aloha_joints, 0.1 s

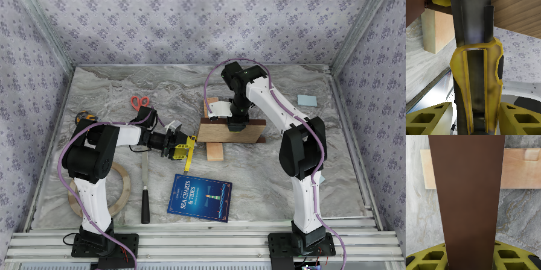R joints 25 122 112 -77 -7 -67, 374 -102 127, -1 13 -99, 100 5 0, 22. L joints -18 116 58 -9 78 -39, 299 49 88, -19 -96 -21, 24 -25 94, 35. Camera -144 3 971, 49 0 -87, 0 -100 0
[-0.306, 2.023, 1.012, -0.156, 1.356, -0.689, 0.38, 0.438, 2.128, 1.952, -1.337, -0.119, -1.162, 0.24]

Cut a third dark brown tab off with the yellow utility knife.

[-0.306, 2.062, 0.997, -0.176, 1.327, -0.686, 0.00, 0.438, 2.128, 1.952, -1.337, -0.119, -1.162, 0.00]
